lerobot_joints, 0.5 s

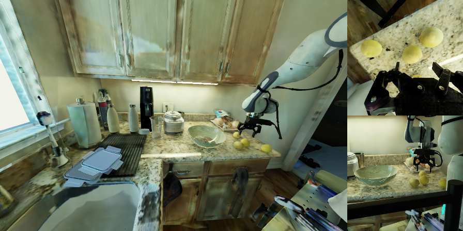R joints 17 19 -32 -137 24 153 8, 476 -151 90, 0 0 -100, 68 73 0, 88. Camera 93 692 473, 86 -40 -33, -41 -91 5
{"j1.pos": 16.8, "j2.pos": 19.3, "j3.pos": -31.6, "j4.pos": -136.9, "j5.pos": 23.8, "j6.pos": 153.0, "j7.pos": 8.3, "grip.pos": 100}

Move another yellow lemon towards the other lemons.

{"j1.pos": 12.8, "j2.pos": 25.5, "j3.pos": -31.4, "j4.pos": -123.3, "j5.pos": 23.5, "j6.pos": 144.2, "j7.pos": 5.8, "grip.pos": 100}
